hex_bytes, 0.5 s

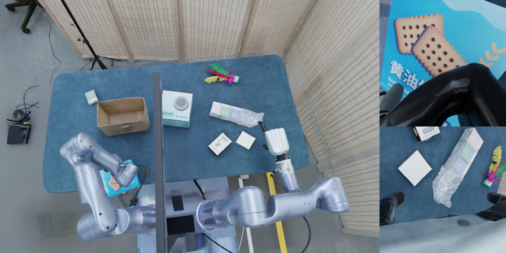R 313 999 331, -28 83 48, -29 -55 79, 99, tips -1 79 128, -6 167 129, -18 82 83, -34 84 72, -50 83 64. L -347 1186 205, 32 90 -30, -65 44 62, 97, tips 0 75 131, 13 162 139, 23 81 92, 35 84 69, 52 85 62. Camera 1230, -1 94 35, 100 1 0

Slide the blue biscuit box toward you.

8008008008008008000008008008008008008008008008008008008008008008007E17926648CE6AC7AC175800800800800800800800800800800800800800800800
